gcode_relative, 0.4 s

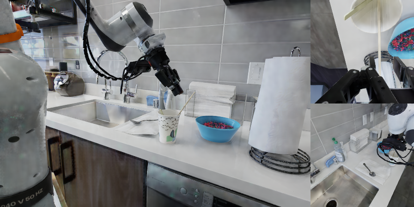R 479 24 196, 21 -55 -81, 93 36 0, 34. Camera 6 -419 294, 62 75 -22, 77 -63 3

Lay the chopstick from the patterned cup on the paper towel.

G91 G1 X9.1 Y-23.5 Z-34.7 A0.0 B0.3 C0.7 S33.6
